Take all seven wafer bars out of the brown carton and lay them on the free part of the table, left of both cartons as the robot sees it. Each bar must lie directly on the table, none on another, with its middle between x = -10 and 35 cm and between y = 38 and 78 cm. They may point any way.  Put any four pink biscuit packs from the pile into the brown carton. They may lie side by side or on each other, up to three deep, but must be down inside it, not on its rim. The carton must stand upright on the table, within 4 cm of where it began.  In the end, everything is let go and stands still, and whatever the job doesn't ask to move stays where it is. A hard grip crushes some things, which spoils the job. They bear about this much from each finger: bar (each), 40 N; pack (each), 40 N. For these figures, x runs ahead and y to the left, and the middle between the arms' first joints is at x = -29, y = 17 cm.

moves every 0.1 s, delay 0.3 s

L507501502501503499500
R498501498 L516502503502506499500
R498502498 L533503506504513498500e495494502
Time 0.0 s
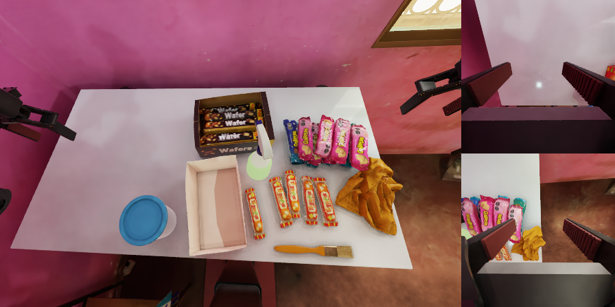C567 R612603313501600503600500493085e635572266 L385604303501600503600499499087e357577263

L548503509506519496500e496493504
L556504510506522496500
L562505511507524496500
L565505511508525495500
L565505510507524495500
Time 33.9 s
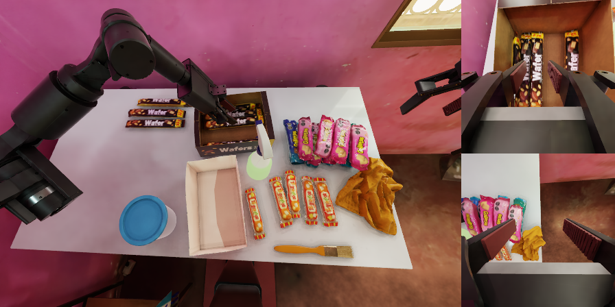C567 R612603313501600503600500493085e635572266 L499632335546588514511509401041e398576274

L500510500
L500506494
L501502488
L501501484
L501501482
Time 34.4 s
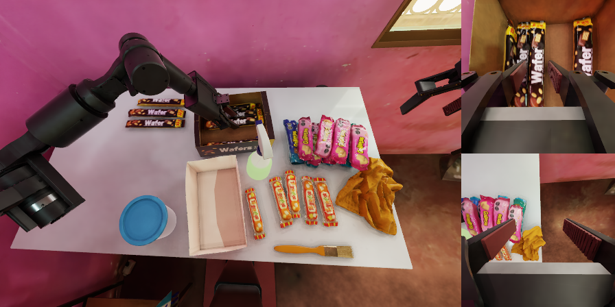C567 R612603313501600503600500493085e635572266 L499639336546588515512511401041e398579272

L500496489499500500500
L499490497498500500500
L496493504494502499500
L493498509490504499500
L495499507494501499500
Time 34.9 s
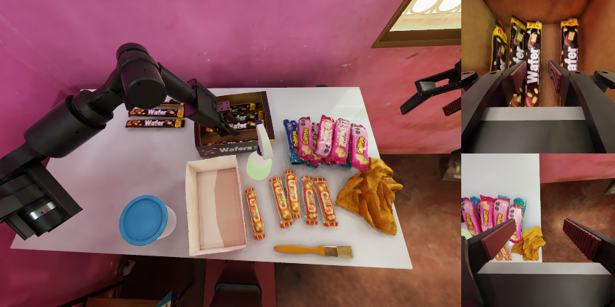C567 R612603313501600503600500493085e635572266 L500639329546588514511510401041e397581270

L499498503
hold
hold
hold
L500504501
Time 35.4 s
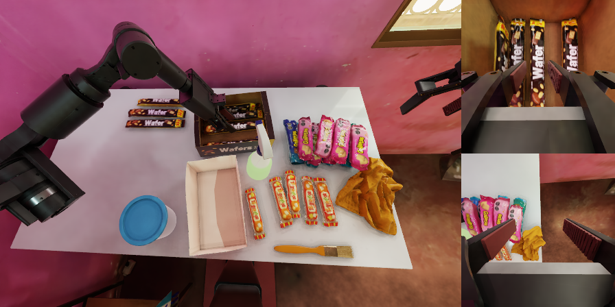C567 R612603313501600503600500493085e635572266 L497638331547588505509501400041e398577274

L499508502
L500511501
L500512500
L499508500499499501495
L500500500500500500495
L500500500500500500491
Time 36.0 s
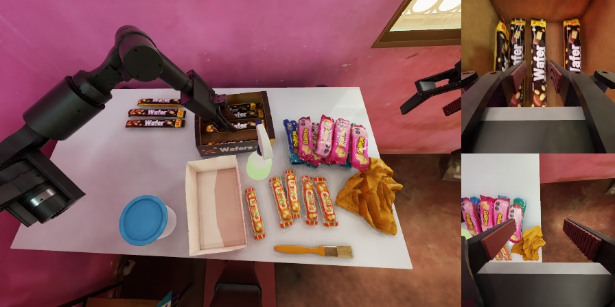C567 R612603313501600503600500493085e635572266 L498639332548588505508502400041e398577274

L501511493498500501491
L501503497499500500491
L498503499500500501491
L499501499500500501491
L499501500500500500495
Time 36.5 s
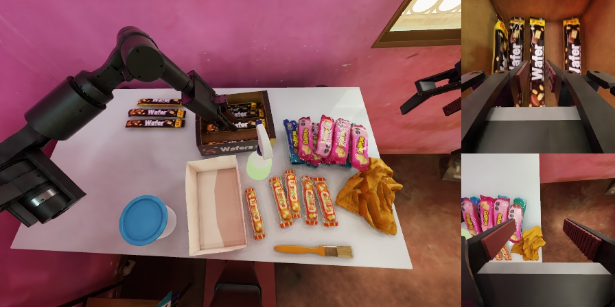C567 R612603313501600503600500493085e635572266 L499640332548588505509501400030e398577274

L499502500500500500495
L499501500500500500495
L499501499500500500514
L499501499500500500507
L499502500
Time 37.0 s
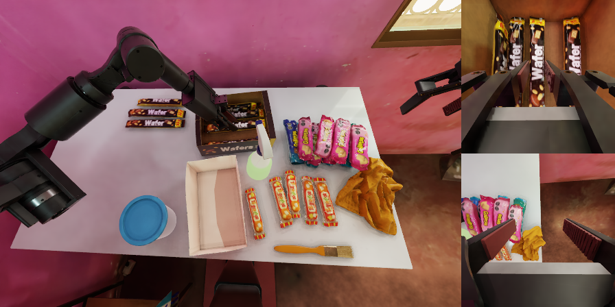C567 R612603313501600503600500493085e635572266 L499640332548588505509501400028e398577273

L500500500
hold
hold
L500504501500501501500
L500508501
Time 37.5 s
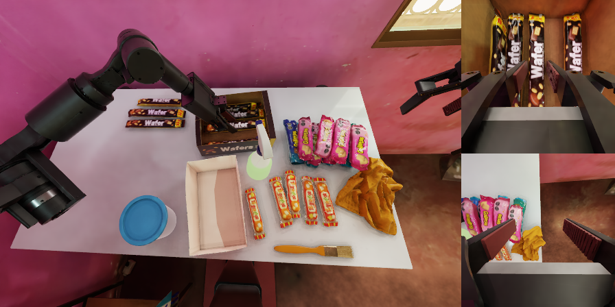C567 R612603313501600503600500493085e635572266 L498641332547588505509501400036e398578273

L499506500499500501495
L500501499499500501495
L500500500500500500491
L500500500500500500491
L500500500500500500491
L500501500500500500495
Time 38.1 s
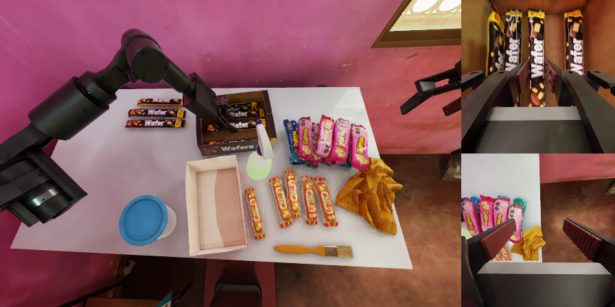C567 R612603313501600503600500493085e635572266 L498642332546588504508500400031e399577274

L500500500500500500495
L499500500500500500495
L500500500500500500506
hold
hold
